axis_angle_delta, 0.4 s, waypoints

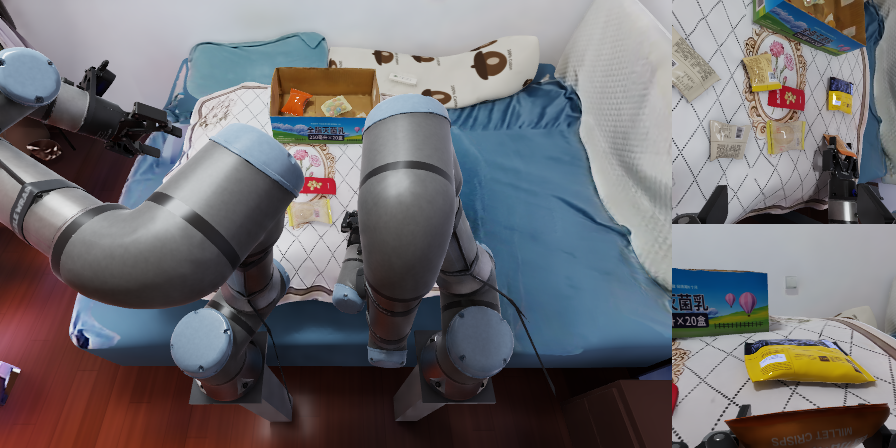R 410 -94 44, 94 -25 -21, -26 -97 0, 74. L 386 359 336, 24 -62 -75, 1 -77 64, 87. Camera -192 -9 931, 53 2 -85, 0 -100 -2

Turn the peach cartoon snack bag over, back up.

right position: -3.8 1.0 -1.7; rotation: 0.26 0.96 -0.01 15.3; gripper: 8.7
left position: 0.0 0.0 0.0; gripper: 8.8
